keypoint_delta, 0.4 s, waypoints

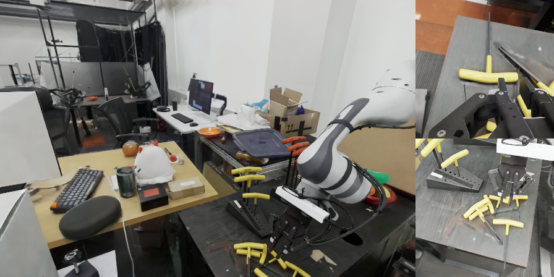R 206 529 439, -54 77 -34, -61 -9 79, 23. Camera 618, 0 36 93, 100 -1 0

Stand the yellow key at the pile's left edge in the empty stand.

R495521484496489488503496483
